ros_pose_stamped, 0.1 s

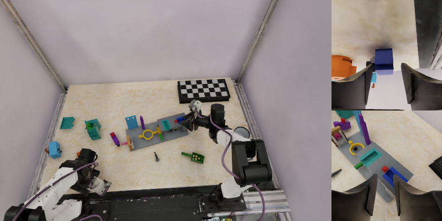R 377 -164 143, 51 82 -25, 85 -52 2, 35. L 146 361 38, 7 26 -96, -92 38 3, 61. Camera -131 -43 983, 56 -3 -83, -6 -100 0
right_pose: {position: {x: 0.3771, y: -0.1643, z: 0.1430}, orientation: {x: -0.688, y: -0.393, z: -0.535, w: 0.293}}
right_gripper: {position: 0.0353}
left_pose: {position: {x: 0.1465, y: 0.3605, z: 0.0378}, orientation: {x: -0.550, y: 0.824, z: 0.089, w: 0.102}}
left_gripper: {position: 0.0608}

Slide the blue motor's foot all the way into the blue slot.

right_pose: {position: {x: 0.3769, y: -0.1643, z: 0.1429}, orientation: {x: -0.688, y: -0.393, z: -0.535, w: 0.294}}
right_gripper: {position: 0.0355}
left_pose: {position: {x: 0.1498, y: 0.3584, z: 0.0371}, orientation: {x: -0.555, y: 0.821, z: 0.076, w: 0.106}}
left_gripper: {position: 0.0613}
